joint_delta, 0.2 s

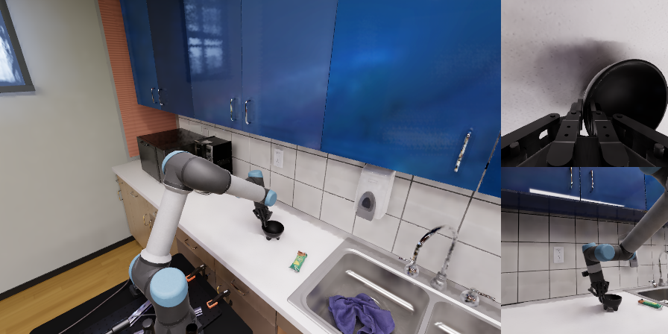R joints -176 -62 95 -123 -104 0, 621 119 62, 1 -25 -97, 8 -97 25, 7. Camera -235 -624 872, 65 65 -38, 71 -71 0

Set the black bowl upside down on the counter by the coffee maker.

R488479452569673502494
